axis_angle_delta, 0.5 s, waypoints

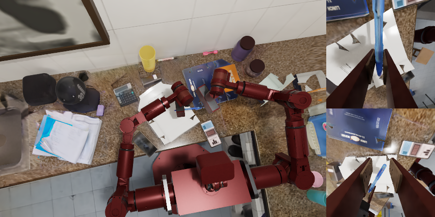R 410 -101 216, 7 2 -100, -94 -35 -7, 26. L 406 22 163, -18 -9 -98, -98 9 17, 10. Camera 164 163 1345, 22 -4 -98, -17 -99 0

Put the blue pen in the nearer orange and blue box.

right position: -0.2 4.2 -0.4; rotation: 0.26 0.50 -0.83 30.5; gripper: 2.6
left gripper: 0.0
